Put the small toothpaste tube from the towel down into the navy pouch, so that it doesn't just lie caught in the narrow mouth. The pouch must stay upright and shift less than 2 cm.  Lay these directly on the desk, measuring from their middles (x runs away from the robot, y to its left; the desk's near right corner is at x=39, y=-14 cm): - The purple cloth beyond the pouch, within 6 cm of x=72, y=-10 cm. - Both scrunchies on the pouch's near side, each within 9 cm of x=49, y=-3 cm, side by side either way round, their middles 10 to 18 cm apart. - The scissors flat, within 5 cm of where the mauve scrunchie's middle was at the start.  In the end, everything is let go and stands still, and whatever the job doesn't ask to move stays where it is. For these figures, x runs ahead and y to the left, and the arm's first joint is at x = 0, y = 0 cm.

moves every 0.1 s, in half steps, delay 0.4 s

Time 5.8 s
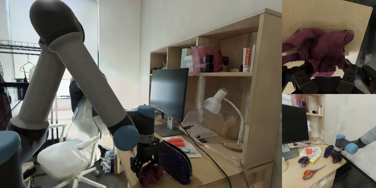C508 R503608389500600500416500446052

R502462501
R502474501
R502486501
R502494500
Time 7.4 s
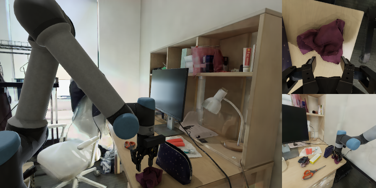C508 R503600389500600500416500446052

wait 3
R501500496500488500510
R504500491500478500510
R505502486500468500520
R503502485500470500510
R503504485500468500520
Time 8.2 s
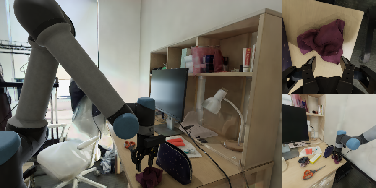C508 R504600389500600500416500445052

R501504487500470500511
R500512490500476500513
R498518492500484502506
R497526495500492502500
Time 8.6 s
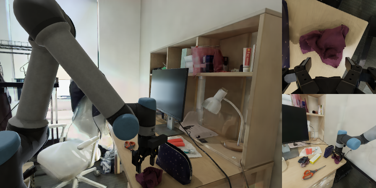C508 R505600387500600500427500431071

R496530499
R496534501
R496534501
R494532499
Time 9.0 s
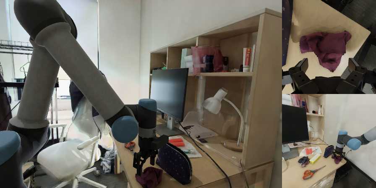C508 R505601385500600500438501422084

R494528499
R494520499
R494516499
R494510499
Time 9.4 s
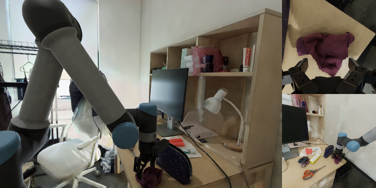C508 R506605385501600500438501421084

R494510499
R494508499499500502460
R494508501499500502460
R496504501500500500460
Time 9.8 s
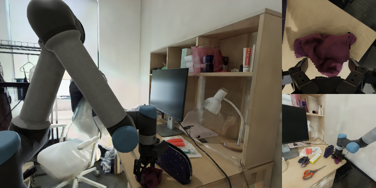C508 R506608385501600500438501421084

R498502500500500500475
R500502500500500500485
R500500500500500500485
R500500500500500500486
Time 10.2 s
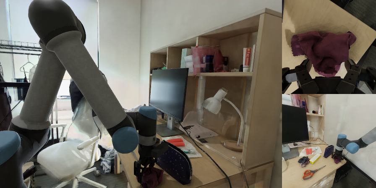C508 R505609385500600500438500421064

hold
hold
hold
hold
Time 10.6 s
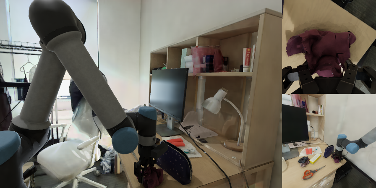C508 R505609385500600500438500421058

hold
hold
hold
hold
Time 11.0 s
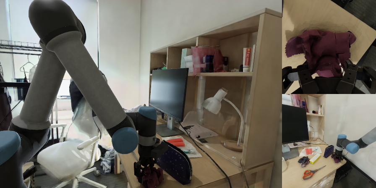C508 R505609385500600500438500421058

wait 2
R500490500
R500480500
R500472500
R502470501
R502468501
R504468501
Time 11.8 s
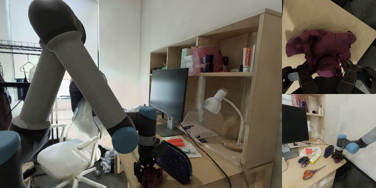C508 R505608385500600500438500421058

R504466501
R504468501
R504476501
R504488501
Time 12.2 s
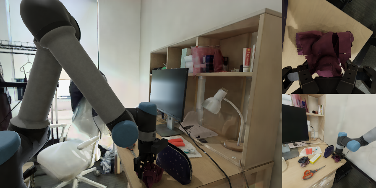C508 R504604385499600500438499421058

R504494501
R502494501
R502496501
R502496501
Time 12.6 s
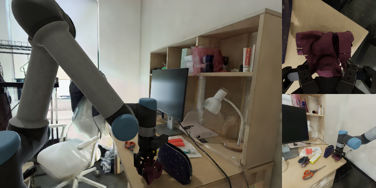C508 R504599385499600500438499421058

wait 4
R504482499500496500490
R508440500500486500490
R511388502500472500490
R504352501500462500490
R494352499500462500490
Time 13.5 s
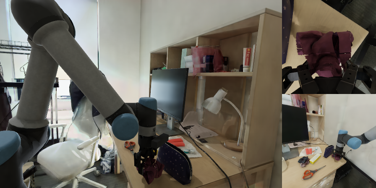C508 R505599385500600500438500421058

R489390498500472500490
R493448497500486500490
R498486499
hold
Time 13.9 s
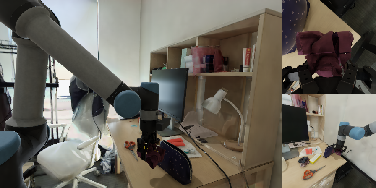C508 R506579385499600500453500412058

R500502500500500500488
hold
hold
hold
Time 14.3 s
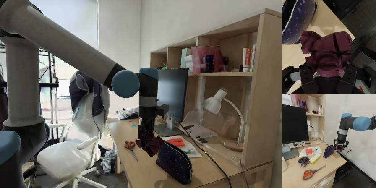C508 R505569385499600500461500408052

hold
hold
hold
hold
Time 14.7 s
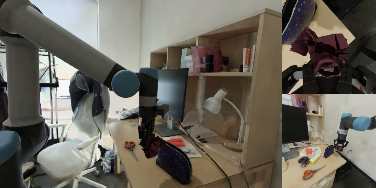C508 R505569385500600500461500408044

hold
R511498502500498500500
R539492509500490500500
R582484518500480500500
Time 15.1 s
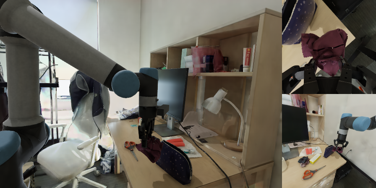C508 R505569385500600500461500408044

R621480527500470500500
R650482535500464500500
R666488541500458500500
R671496544500456500500
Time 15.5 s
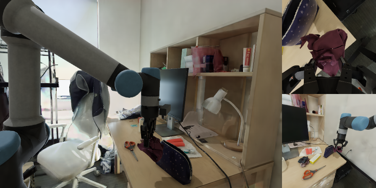C508 R509568386500600500464500407044

R664504542500456500500
R649512539500460500500
R627518534500464500500
R597518529500472500500
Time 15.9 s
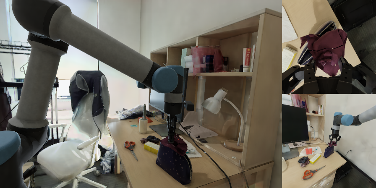C508 R535566392499600500486500401044

R560512519500482500500
R527506508500492500500
R507500503
hold
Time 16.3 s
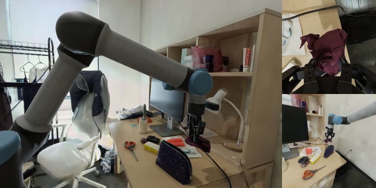C508 R561568398499600500511500401044

hold
hold
R505544503
R509642502500494500500
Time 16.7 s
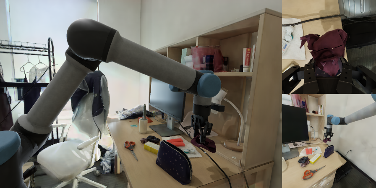C508 R566569400499600500516500401044

R502728501500492500500
R493714497500492500500
R491616498
R496534499
R498504500
hold
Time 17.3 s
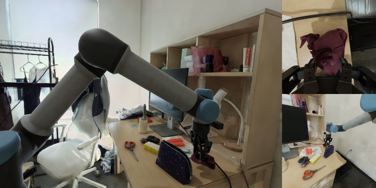C508 R567595400500600500520500402044

hold
hold
hold
R498502500500500500540
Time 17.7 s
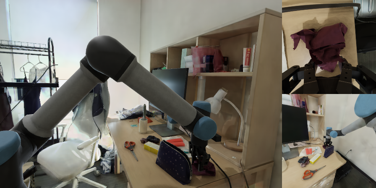C508 R567604400500600500520500402044

R498502500500500500540
R498502500500500500540
R500500500500500500528
R500500500500500500516
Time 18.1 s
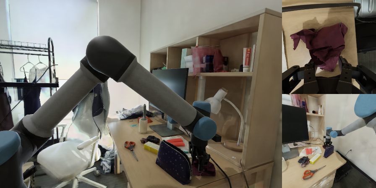C508 R567604400500600500520500402044

hold
R500488500
R500478500
R502466500
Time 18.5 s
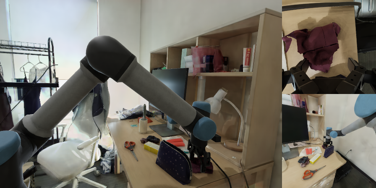C508 R566605400500600500520500402083

R504462499
R504458501
R504456501
R506454501
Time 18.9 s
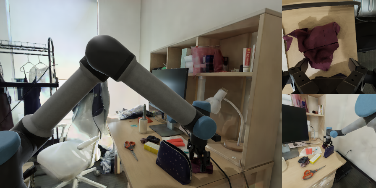C508 R566603400499600500520500402084

R506454499
R506464499
R506476499
R506484501
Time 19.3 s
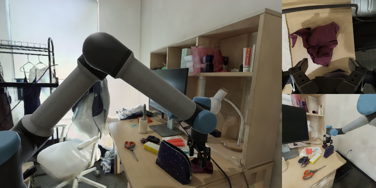C508 R566598400499600500520500402084

R506486501
R506486499
R504490499
R502494500
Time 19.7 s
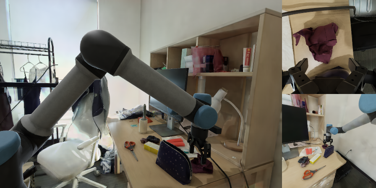C508 R566595400499600500520500402084

hold
hold
hold
R497500507
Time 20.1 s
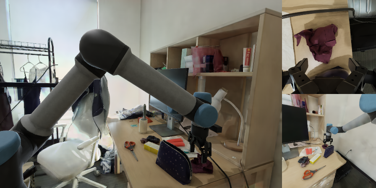C508 R566593400500600500520500402084

R490498521500506500500
R478496544500512500500
R465494568500520500500
R453494587500526500500
R441494600500530500500
R431492609500532500500
R423492611500534500500
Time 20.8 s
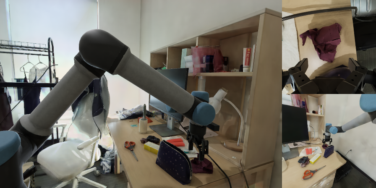C508 R564593405500600500516500401084

R421492609500536502500
R418494604500536502500
R420494597500532502500
R426494585500528500500
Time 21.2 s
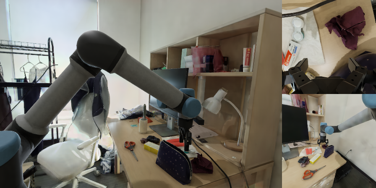C508 R554591423500600500497500400084

R434496571500524500500
R448498551498518500500
R466500531498512500500
R484500512
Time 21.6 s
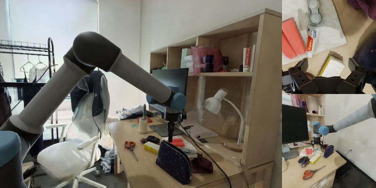C508 R540589441500600500476500403084

R495502503
hold
hold
hold
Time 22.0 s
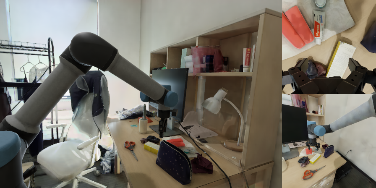C508 R532588450500600500466500406084

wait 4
R497504513500504500500
R492510551500514500500
R482516599500526500500
R470524634500536502500
R460528645500540502500
R458528629500536500500
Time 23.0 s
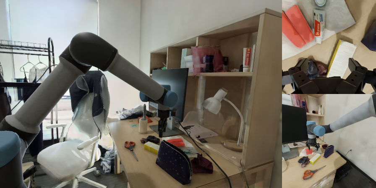C508 R532588452500600500464500407084

R468522590500524500500
R483514541500512500500
R496508511
R500506500
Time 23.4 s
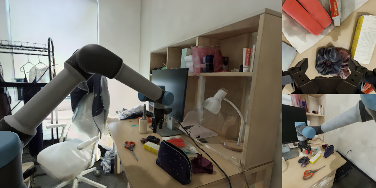C508 R526592474500600500445500417084

R502504500
R500506500
R500504500
hold
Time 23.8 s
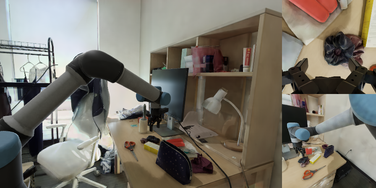C508 R523593482500600500438500421084

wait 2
R502512500500500500480
R501520498500500500480
R501528498500500500460
R501528496500500500475
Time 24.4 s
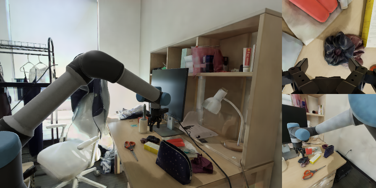C508 R523594482500600500438500421084

R501530496500500500467
R501532496500500500482
R499532496499500502486
R500532498
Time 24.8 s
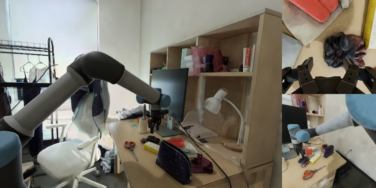C508 R523597482500600500438500421057

R500530498
R501528498
R500524498
R500520498
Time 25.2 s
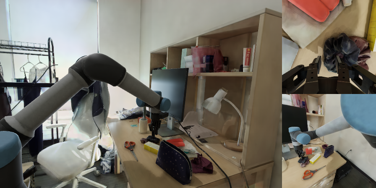C508 R523602482500600500438500421031

R500516498
R500512498
R500508498500500500469
R500504498500500500469
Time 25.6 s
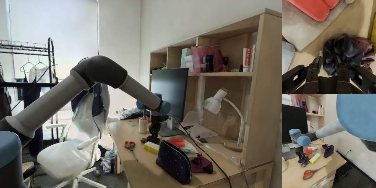C508 R524606482500600500438500421030

R500504498500500500470
R500502498500500500485
R500502498500500500492
R500502498500500500492
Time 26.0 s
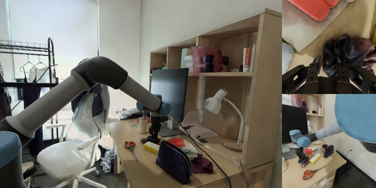C508 R524608482500600500438500421023

R500500498500500500492
hold
hold
hold
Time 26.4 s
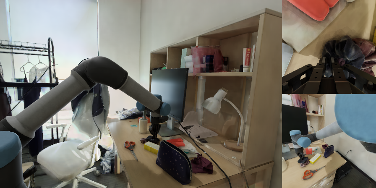C508 R524608482500600500438500421008

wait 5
R500488502
R500478502
R500470502
R500468502
R500466502
R500466502
R503464503
R503466503
R503474503
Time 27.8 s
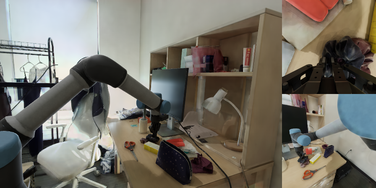C508 R523604481499600500438499421008

R503486503
R503492503
R503492503
R500494502
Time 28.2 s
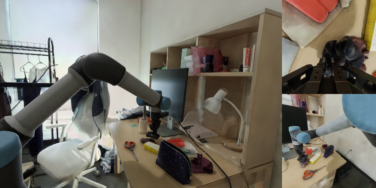C508 R523599481499600499438499421008

R500496502
R500496502
hold
hold
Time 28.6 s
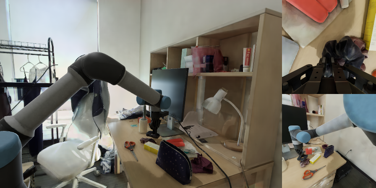C508 R523599481499600500438499421008

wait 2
R500496492500496500492
R495490470500490500492
R489482435500480500492
R479474400500472500492
R465470370500464500492
R451470353500458500492
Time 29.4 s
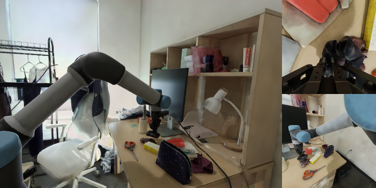C508 R523598481500600500439500421008

R436476340500456500492
R424480341500454500492
R414488346500456500492
R412494361500458500492
